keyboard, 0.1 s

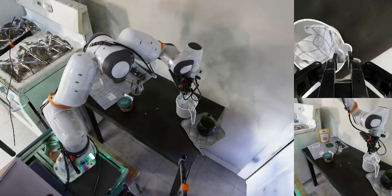R 232 946 811, 0 100 1, -25 -1 97, 20. Camera 1080, 0 78 63, 100 0 0

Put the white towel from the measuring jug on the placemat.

> r6 s1 x20
